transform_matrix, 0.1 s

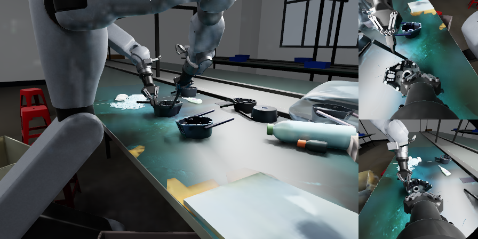R 468 127 121, 5 75 -66, 100 -7 0, 0. L 386 193 39, 2 -53 -85, -99 10 -9, 7. Camera -115 -945 343, 47 84 -28, 87 -49 0
right matrix: 0.049 0.998 0.048 0.468 0.662 -0.069 0.746 0.127 0.748 -0.005 -0.664 0.121; gripper: 0.000
left matrix: -0.127 -0.992 0.021 0.386 -0.840 0.096 -0.534 0.193 0.528 -0.086 -0.845 0.039; gripper: 0.007

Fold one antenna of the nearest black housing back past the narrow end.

right matrix: 0.053 0.997 0.058 0.508 0.665 -0.078 0.742 0.124 0.745 -0.001 -0.667 0.088
left matrix: -0.127 -0.992 0.022 0.386 -0.839 0.095 -0.535 0.193 0.529 -0.086 -0.844 0.039; gripper: 0.000
